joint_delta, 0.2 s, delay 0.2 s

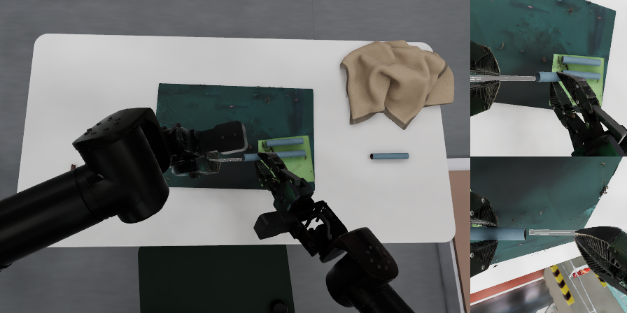R joints 10 -34 29 -100 34 9 6, 428 -150 86, 77 38 -52, 63 -29 72, 17. L joints -61 22 -82 -93 23 60 -37, 424 -37 142, 2 -36 -93, -100 -5 -1, 6. Camera 308 -34 850, 17 -7 -98, -10 -99 5

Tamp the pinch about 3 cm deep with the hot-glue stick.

R501499499500500503500493 L576572520551495296510494
